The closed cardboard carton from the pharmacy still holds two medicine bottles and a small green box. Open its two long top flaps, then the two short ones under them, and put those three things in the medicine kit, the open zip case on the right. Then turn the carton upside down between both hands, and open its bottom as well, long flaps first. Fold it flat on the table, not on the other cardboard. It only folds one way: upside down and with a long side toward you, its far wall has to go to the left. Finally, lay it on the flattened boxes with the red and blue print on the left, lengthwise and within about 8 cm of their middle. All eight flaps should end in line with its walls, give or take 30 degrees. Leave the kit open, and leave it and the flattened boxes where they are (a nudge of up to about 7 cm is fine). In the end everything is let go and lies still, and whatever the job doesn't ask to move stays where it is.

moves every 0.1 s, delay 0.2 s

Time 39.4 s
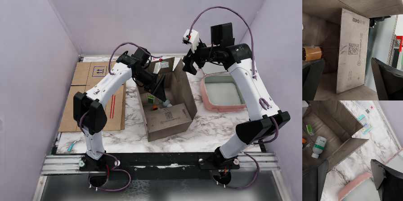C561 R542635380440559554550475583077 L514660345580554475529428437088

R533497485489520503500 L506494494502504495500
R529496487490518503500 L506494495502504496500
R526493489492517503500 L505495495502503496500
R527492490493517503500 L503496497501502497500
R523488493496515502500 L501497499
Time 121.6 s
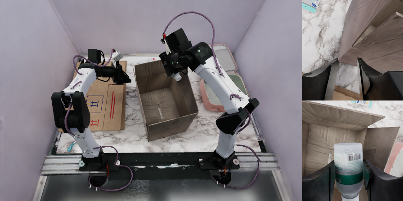C561 R524642376480574565589486543045 L471671382589536526540464416037

R537468487506488498490 L502487492523505500511
R546469486506485498490 L502492486523505500509
R539465485508488500490 L503490490519504500500
R537464486510487501490 L503488492520504500511
R536472487511486501490 L504489493522505500511
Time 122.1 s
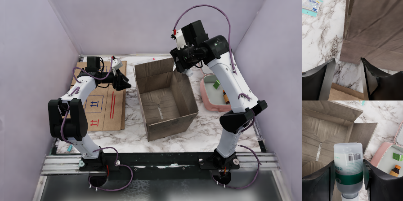C561 R536638378476575561584485551045 L471672377589533530538480410048

R539482490510484500490 L504494488523505501508
R532479494511488501490 L504491491519504501500
R528478499513488501490 L504489492520504501511
R523482500513487501490 L504490492521504502511
R528490499512486501490 L505495488522505502508
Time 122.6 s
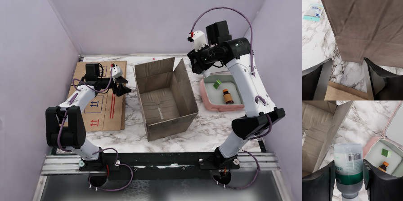C561 R552640376473577558579484559045 L471674373589530533536495407059

R524485499512489501490 L505494491519504502500
R522486500512490501490 L505493493520504502506
R518487501513489501490 L505493492521504502506
R521495500512488502490 L505496489522504503505
R518490499512491501490 L505494492519504503500
